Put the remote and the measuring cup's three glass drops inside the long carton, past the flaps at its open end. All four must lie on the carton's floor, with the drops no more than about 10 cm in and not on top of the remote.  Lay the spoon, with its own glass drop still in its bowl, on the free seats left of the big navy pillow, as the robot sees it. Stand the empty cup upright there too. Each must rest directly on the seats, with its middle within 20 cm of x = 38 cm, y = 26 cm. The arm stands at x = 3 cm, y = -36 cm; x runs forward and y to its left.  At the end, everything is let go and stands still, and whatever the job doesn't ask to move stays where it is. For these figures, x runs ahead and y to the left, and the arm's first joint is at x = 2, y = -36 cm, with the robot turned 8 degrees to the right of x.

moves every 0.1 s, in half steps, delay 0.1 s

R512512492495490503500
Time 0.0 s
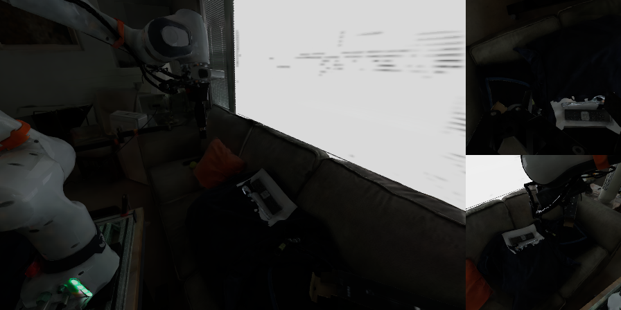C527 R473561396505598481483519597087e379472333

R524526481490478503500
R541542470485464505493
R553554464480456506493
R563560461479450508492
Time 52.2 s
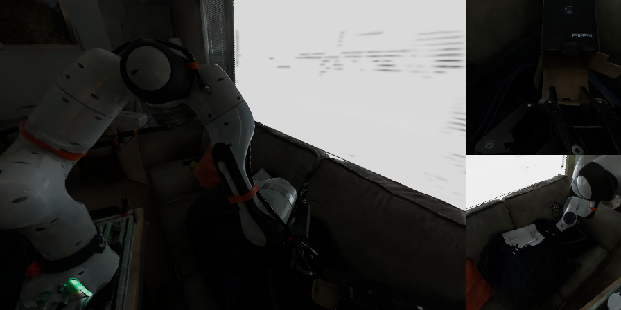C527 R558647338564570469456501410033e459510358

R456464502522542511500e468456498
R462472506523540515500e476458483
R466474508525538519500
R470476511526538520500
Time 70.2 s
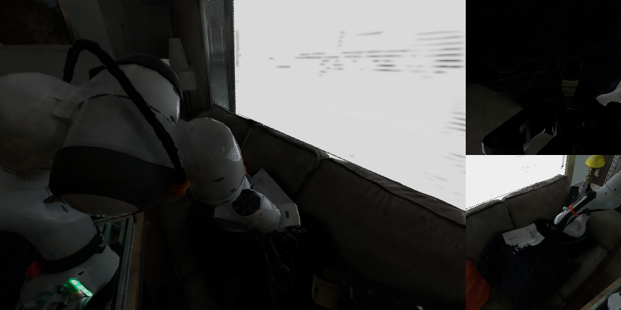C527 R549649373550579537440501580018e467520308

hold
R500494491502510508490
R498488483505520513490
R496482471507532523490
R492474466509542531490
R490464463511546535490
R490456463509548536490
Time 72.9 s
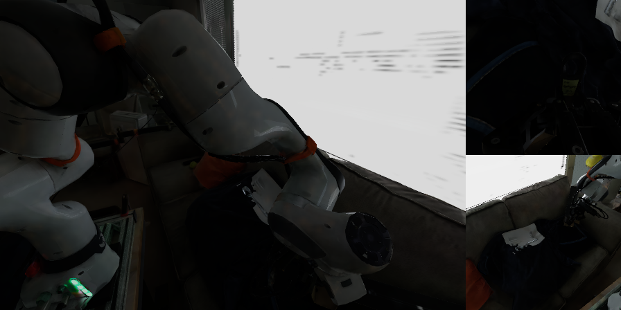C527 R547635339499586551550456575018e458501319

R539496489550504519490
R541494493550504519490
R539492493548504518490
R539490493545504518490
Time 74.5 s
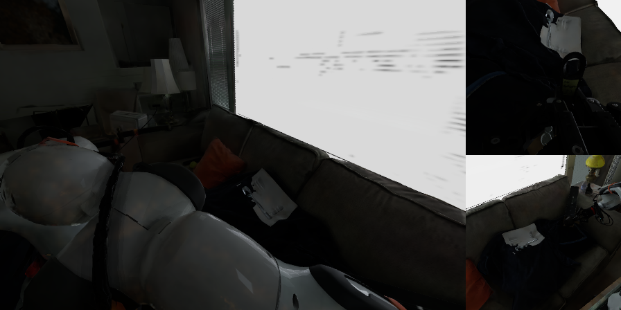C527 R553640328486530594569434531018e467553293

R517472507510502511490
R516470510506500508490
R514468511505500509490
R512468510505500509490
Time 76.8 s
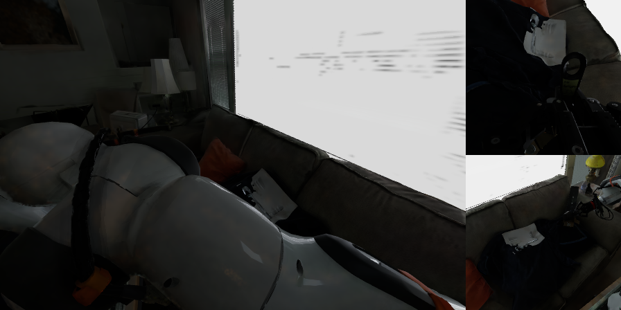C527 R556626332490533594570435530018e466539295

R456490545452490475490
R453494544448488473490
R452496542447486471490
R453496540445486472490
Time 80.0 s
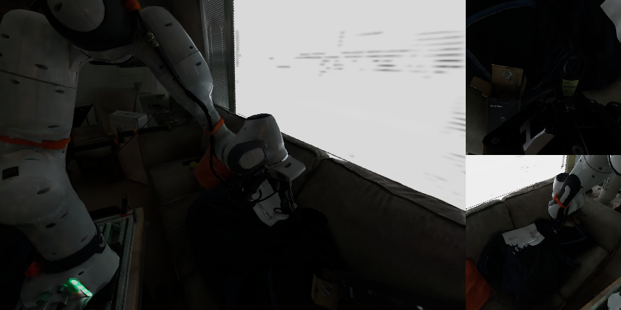C527 R546619368535593492524500597018e437487357

R497506508
R497504508
R498500505
hold
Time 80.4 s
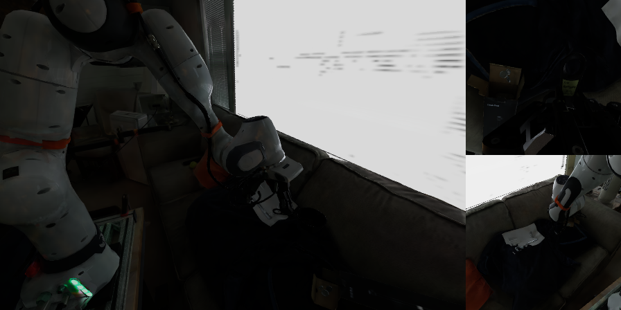C527 R546620368537593492521500598018e437488358

hold
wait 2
R480500522498492501490
R458502541498482501490
R453502544498482501490
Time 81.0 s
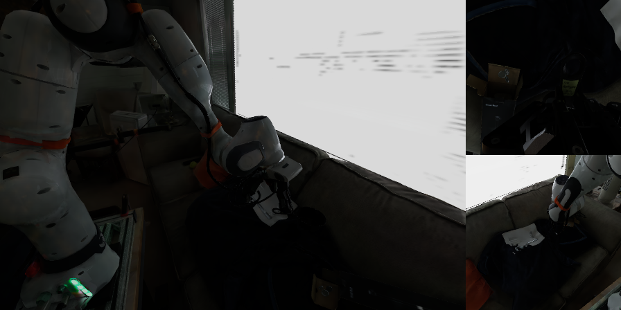C527 R545620370537593492519501598018e437487358

R439500551499478503490
R433496554499474503490
R424494559499470503490
R440490542498476501490
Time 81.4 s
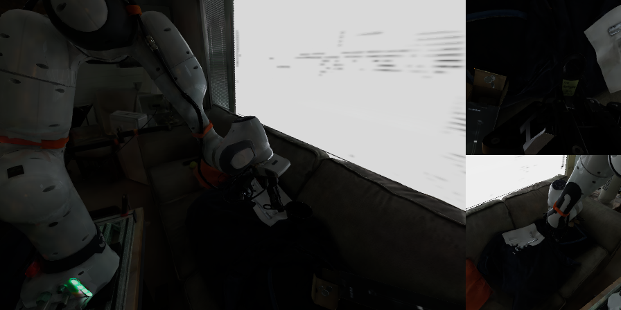C527 R538622379537593495508502600018e434487359

R439490543498474501490
R435492544498472501490
R430494552496468502490
R443494538496474502490
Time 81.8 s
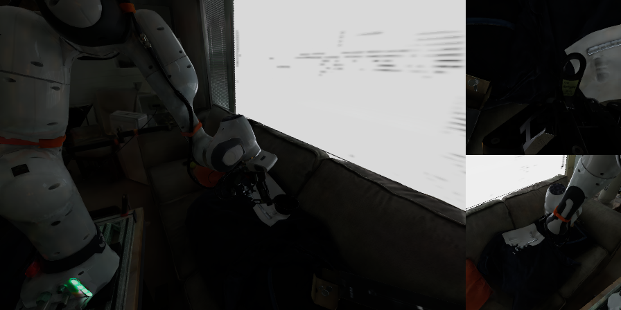C527 R529622387537593500496502600018e431485360

R440492542496472502490
R438492545498470501490
R430492552496466500490
R443492538496472502490
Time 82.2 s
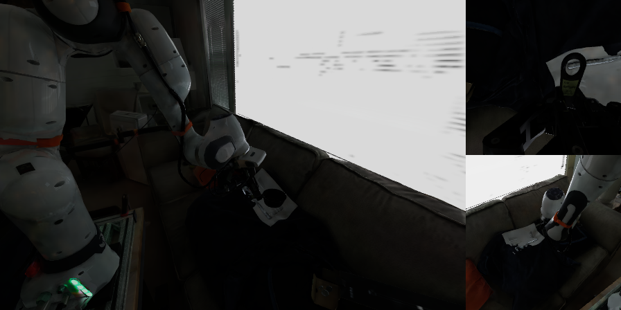C527 R521623396537593503483503599018e428483360

R442494541496472500490
R443492542496470500490
R435494549496466500490
R448494535497472499490
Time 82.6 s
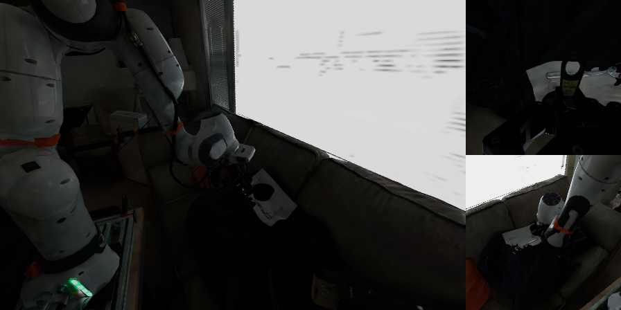C527 R512623404536593507471504596018e424482361

R446494539497472499490
R443496542496470500490
R434496551496466500490
R448496540496472500490
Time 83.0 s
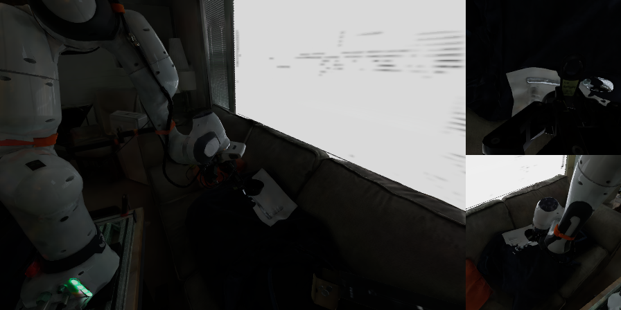C527 R503624412534593511459505591018e422482362

R448498542497472499490
R447500545497470499490
R439502551497466499490
R454502537497474499490
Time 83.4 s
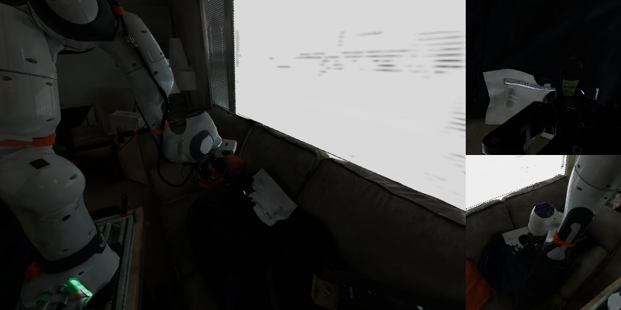C527 R493625421532593515446505584018e420482364

R453506540497472499490
R453510544497470499490
R444514553497468499490
R460514541497474499490
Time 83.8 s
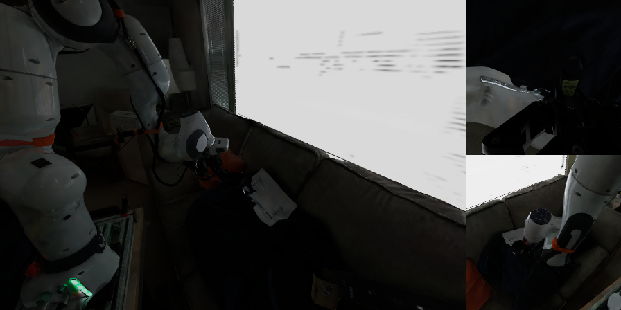C527 R486626428530594518437505578018e418482365

R461520542496474497490
R459524548496472497490
R453530558498468496490
R468524548498476496490
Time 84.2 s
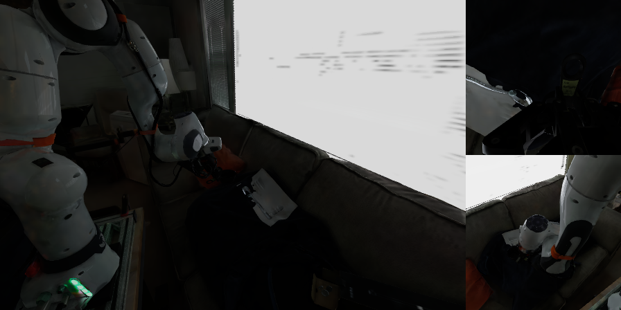C527 R477628435527594522429505570018e417483368

R470528551498474496490
R468532557497472495490
R462536566497470495490
R473530552498476496490
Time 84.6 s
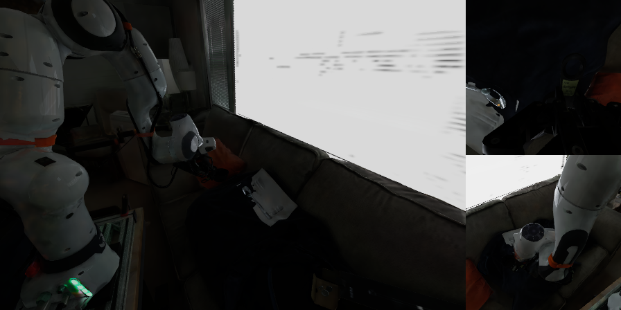C527 R469631442525594525421505561018e417485372

R472534555500476496490
R471538557500474496490
R466544565500470496490
R475536553500476496490
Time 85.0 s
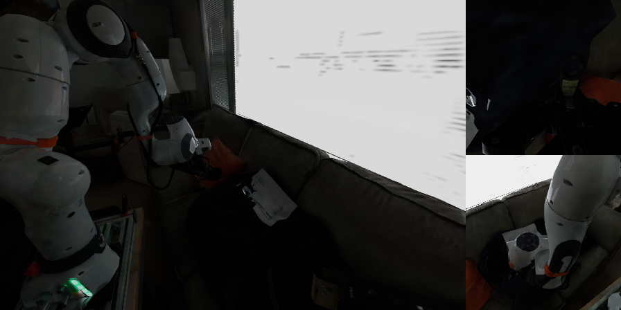C527 R461636450522593528414504551018e416489378

R475540557500476496490
R473544561501474493490
R466550569501472493490
R474542556502476495490
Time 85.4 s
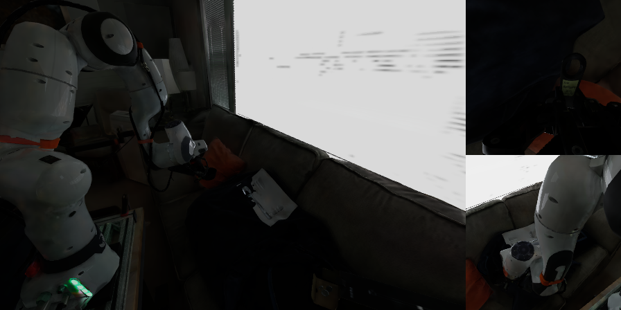C527 R454641458519593532410504542018e415494384

R474546558502476495490
R475546560502474495490
R467550568504472494490
R478542558502478495490
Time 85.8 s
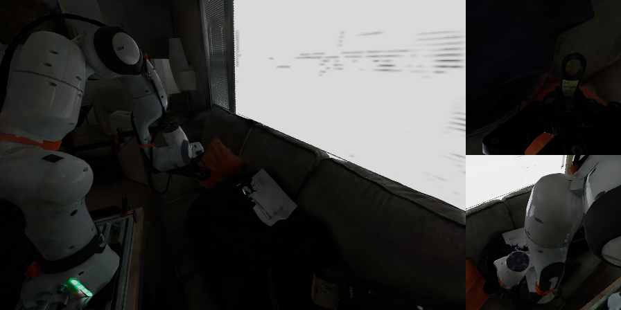C527 R448646464517593534406504535018e414499390

R473546561502476495490
R470548565504474494490
R465552572504472494490
R476544559504478494490
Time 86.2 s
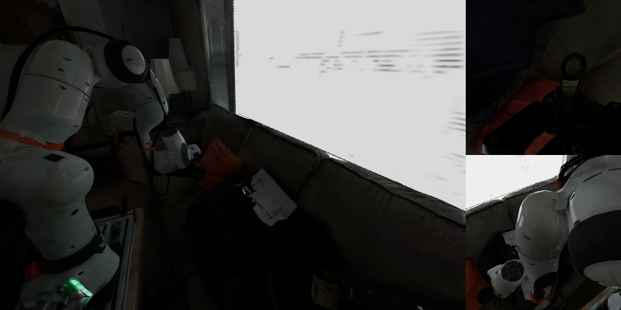C527 R441652472513592537403504525018e413505395

R473548561504478494490
R470550565504476494490
R465554572504474494490
R475544560504478494490
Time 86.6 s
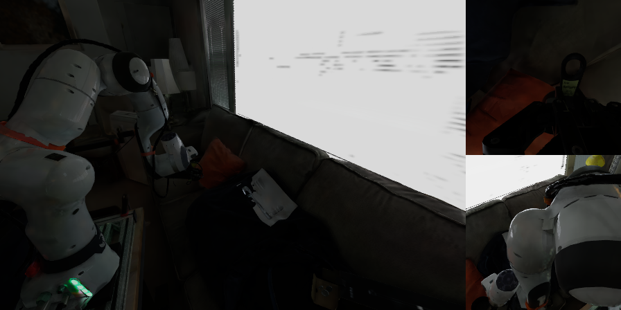C527 R435658479510592539401504516018e412512400

R475548560504480494490
R471552562504478494490
R464556570504478494490
R474548558502482495490
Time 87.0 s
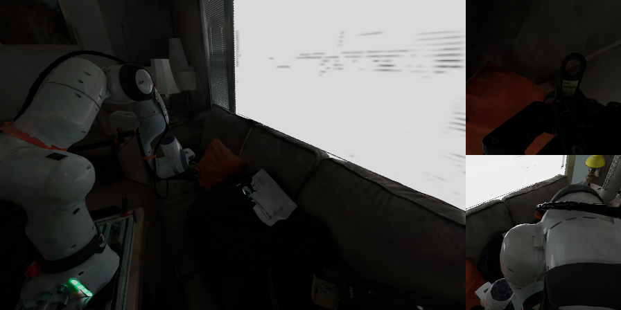C527 R428664486507591541400504508018e411519404

R473552561502482495490
R471556562501482493490
R467562566501482493490
R476552555501484493490
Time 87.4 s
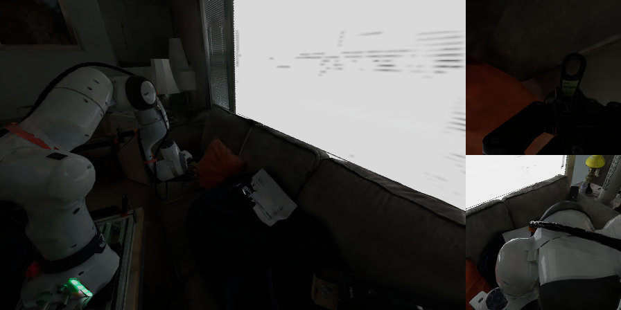C527 R421671493504590543400504502018e410527407

R474556556499486494490
R474562558498486492490
R467566564498486492490
R476554555499488494490
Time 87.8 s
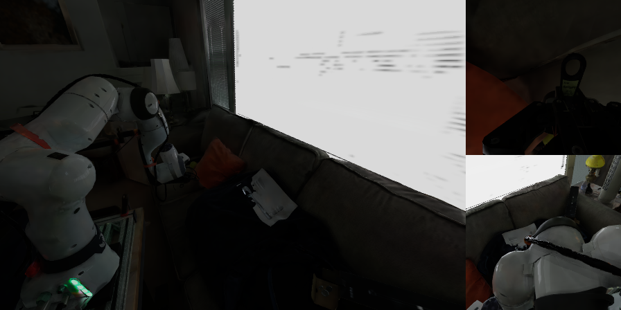C527 R415678499502590543400504497018e409535410

R473558557499488494490
R472562559501486493490
R469564563501486493490
R474558556501488493490
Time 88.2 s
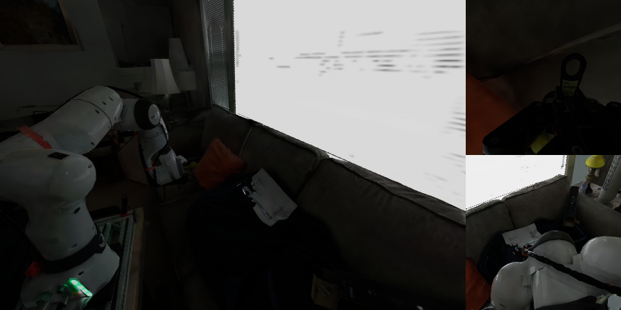C527 R408685506501590543400504492018e407544411

R485558546499490494490
R496556536499492494490
R502552530501492493490
R506546526501494493490
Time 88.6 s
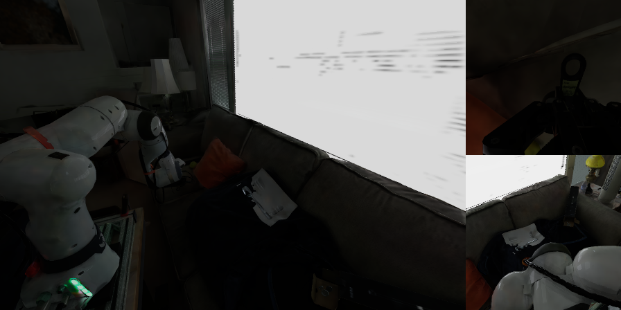C527 R404692510500590543401505490018e406553412

R507540523499494494490
R506534521499494494490
R505528522500494496490
R506526520500494496490
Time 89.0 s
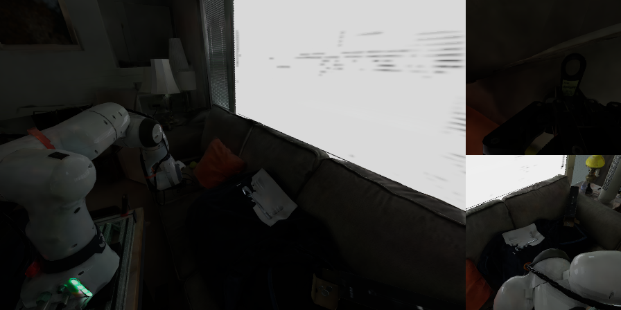C527 R403697511500590543401505489018e406560411

R506526517500494496490
R508526516499496494490
R512520514499496494490
R511514512497496495490
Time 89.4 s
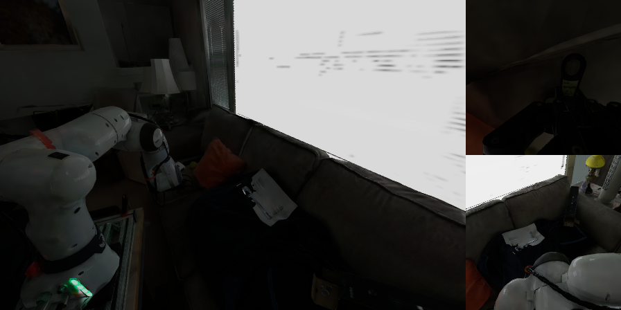C527 R402700512500590544401505488018e406563411

R511510512497496495490
R509508509497496495490
R511508508498496496490
R510508506498496496490
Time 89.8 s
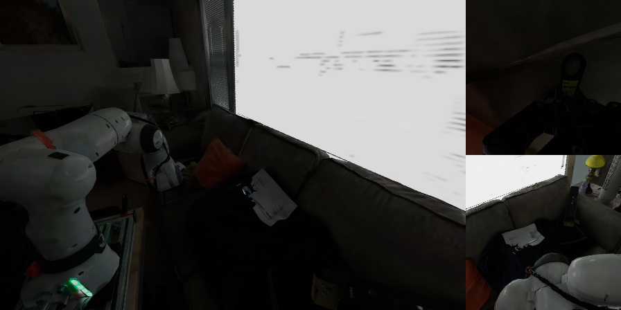C527 R402700513500590544401506488018e406564411

R509508504
R508508503
R505506502
R504506498
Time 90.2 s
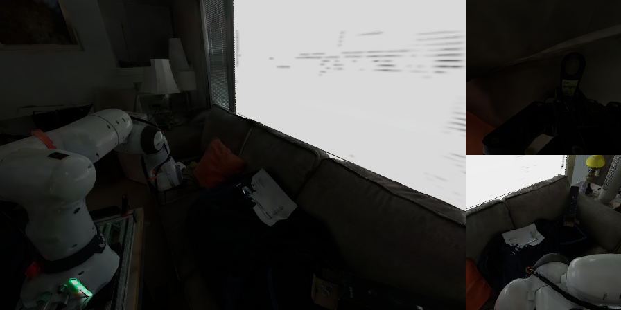C527 R403701514501590543401507486018e407565411

hold
hold
hold
hold
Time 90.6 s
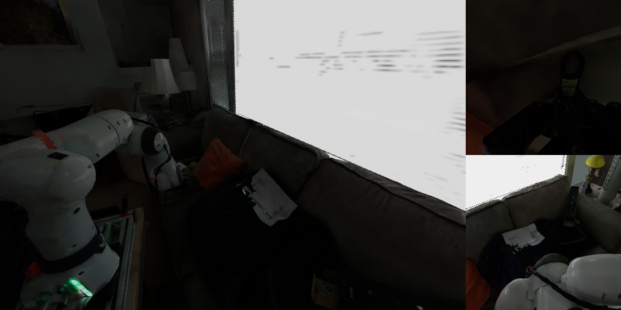C527 R404702514501590543401507487018e407566410

R499500498500500500522
R499500498500500500522
R499500498499498498522
R498496501500498500514
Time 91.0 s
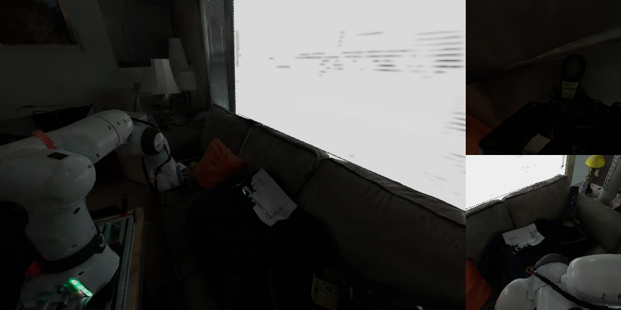C527 R404702514501590543401507487030e407566410

R499494503502500499505
R500492504
R500492504
R500492504
R499494503
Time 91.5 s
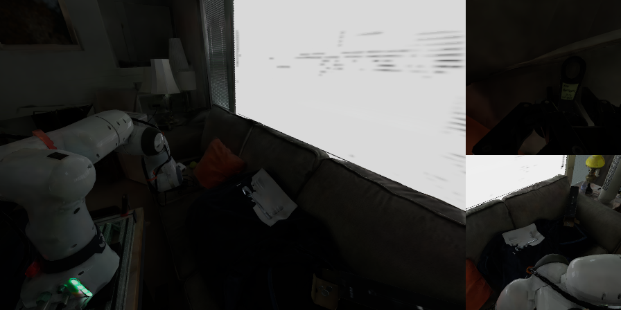C527 R404702514501590543401507487040e407566410

R498494501
R498496501
R498496501
R499462494
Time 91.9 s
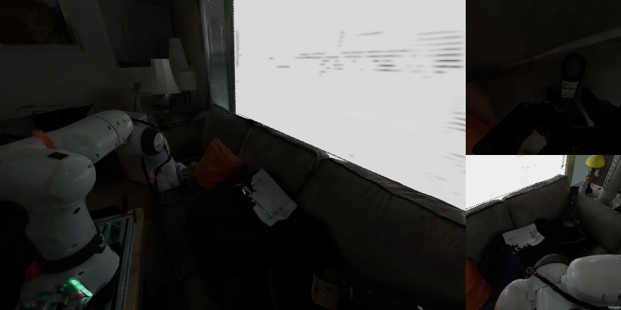C527 R404702514501590543401507486040e406566411

R501430488
R514398466496498500500
R525378443491496500500
R549378410484492499500
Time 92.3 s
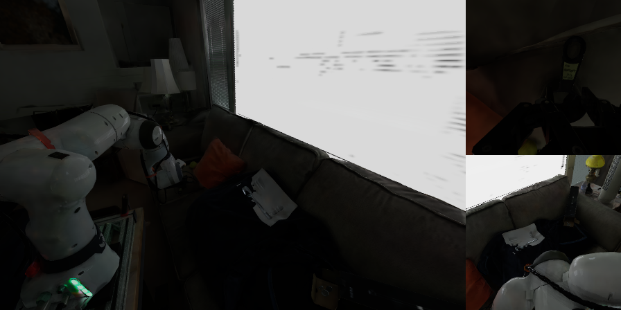C527 R404694515501589545401508486040e407558411

R564386384479486499500
R552420395480488501500
R552426386479484502500
R548426383479480502500
